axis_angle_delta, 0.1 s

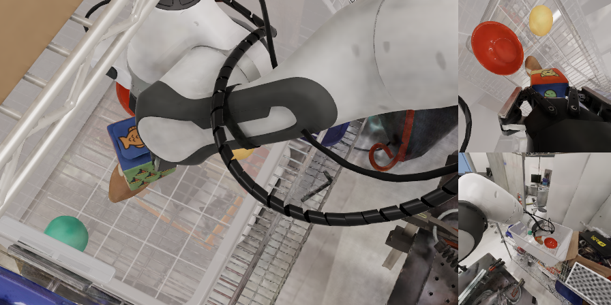R 742 12 137, 12 10 -99, -76 64 -3, 70. Camera 373 419 1108, 24 -41 -88, -87 -50 0

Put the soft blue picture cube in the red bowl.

position: 1.5 -4.0 0.4; rotation: 0.18 0.08 -0.98 10.5; gripper: 3.0
